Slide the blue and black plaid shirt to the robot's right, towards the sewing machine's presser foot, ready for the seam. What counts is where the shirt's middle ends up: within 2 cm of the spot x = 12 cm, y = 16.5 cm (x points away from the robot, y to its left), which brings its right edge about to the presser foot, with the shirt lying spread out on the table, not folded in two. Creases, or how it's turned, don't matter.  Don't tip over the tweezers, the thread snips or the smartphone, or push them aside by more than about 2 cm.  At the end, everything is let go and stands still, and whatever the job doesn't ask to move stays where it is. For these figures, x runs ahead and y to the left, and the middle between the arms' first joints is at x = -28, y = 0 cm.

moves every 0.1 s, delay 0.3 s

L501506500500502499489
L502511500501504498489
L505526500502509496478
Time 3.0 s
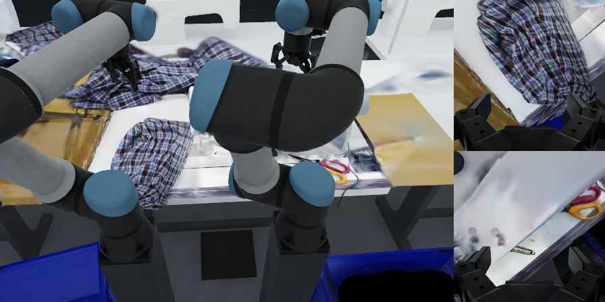C542 R551635473502600501577499437085 L424636469498600501579502439085

L508539499503514495478
L511556499504520492474
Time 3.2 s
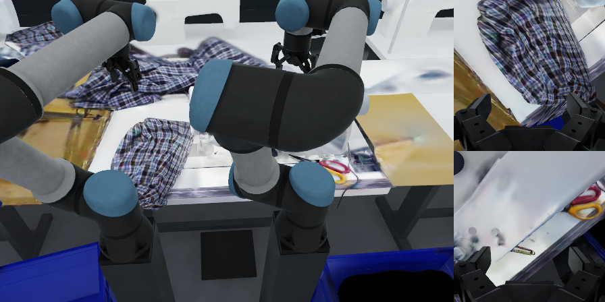C542 R551635473502600501577499437085 L424637470499600501578502438085

L514569499504524491478
L516582498505528489474
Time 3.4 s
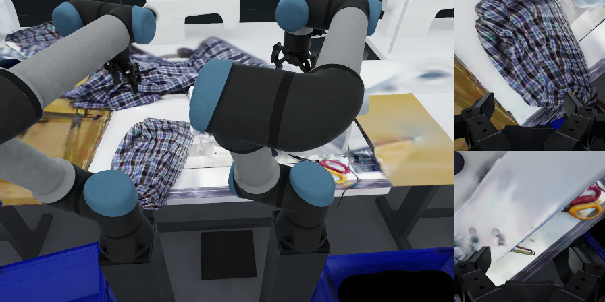C542 R551635473502600501577499437085 L425640470501600502576501435074

L517590498506531488478
L518596497506533487474
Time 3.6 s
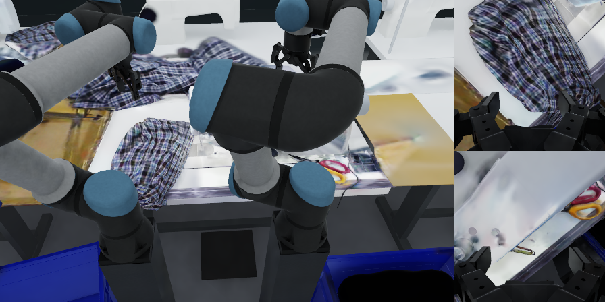C542 R551635473502600501577499437085 L427647470504600504570500429063

L519599497506534486478
L519597496506534486485
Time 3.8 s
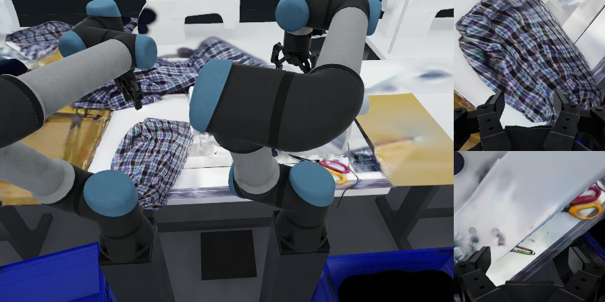C542 R551635473502600501577499437085 L429656470509599505561498421052

L518595496506533487489
L516586495506530488500
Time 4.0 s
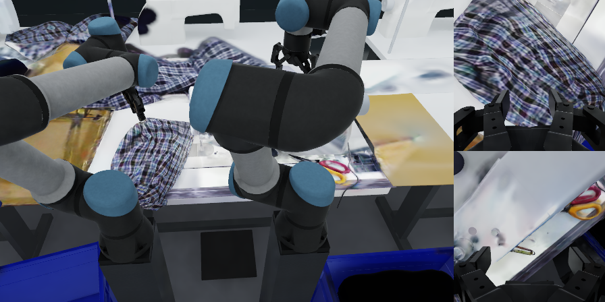C542 R551635473502600501577499437085 L431668470516599506549498413041

L514578495505527489500
L511562495504522492500
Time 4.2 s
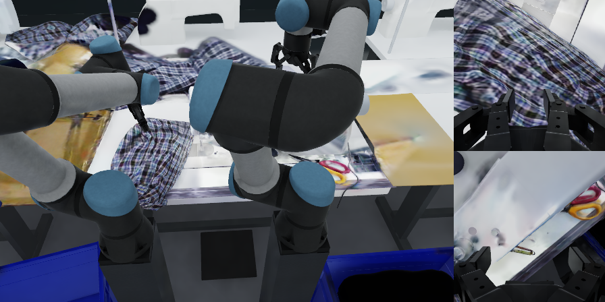C542 R551635473502600501577499437085 L434679470522597506536497407030

L508548495503517493500
L505532496502511496500
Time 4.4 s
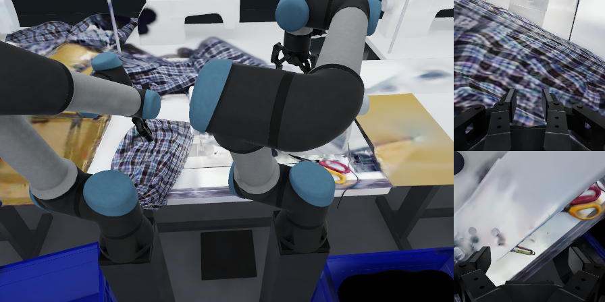C542 R551635473502600501577499437085 L436690470528596505524498403030

L503520497501507497500
L501512497500503499500
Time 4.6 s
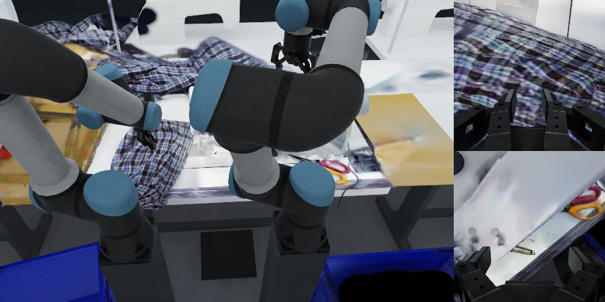C542 R551635473502600501577499437085 L437697470532595504515499401030

L500507497
L499504497
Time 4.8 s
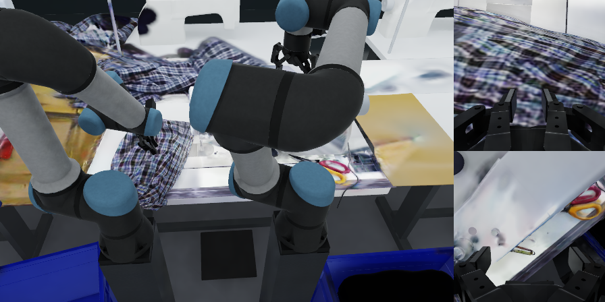C542 R551635473502600501577499437085 L438700470534594504511500401030

L499503497
L499502498
